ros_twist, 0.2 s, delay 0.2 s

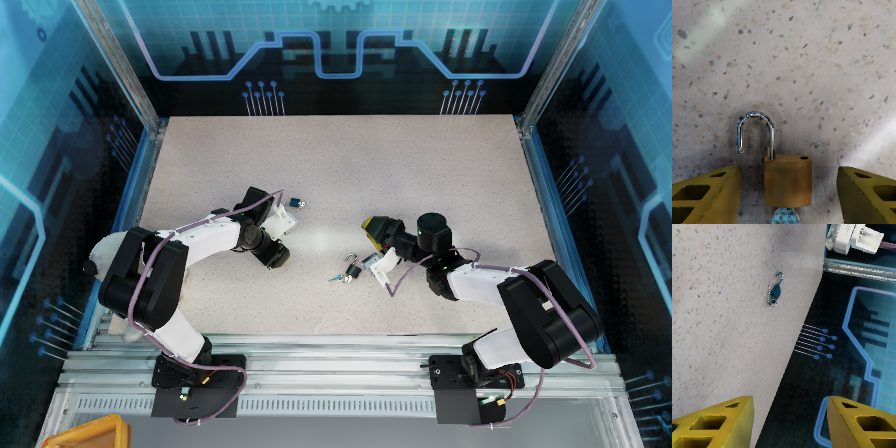R 299 -75 118, 57 75 -32, 6 35 93, 35. L 293 162 18, 24 -23 -94, -68 -73 0, 48. Camera -177 -7 949, 51 1 -86, 0 -100 -1

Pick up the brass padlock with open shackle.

right_twist: {linear: {x: -0.005, y: 0.011, z: 0.007}, angular: {x: 0.00, y: 0.01, z: 0.03}}
right_gripper: {position: 0.026}
left_twist: {linear: {x: -0.005, y: 0.002, z: -0.002}, angular: {x: 0.00, y: 0.00, z: 0.00}}
left_gripper: {position: 0.002}
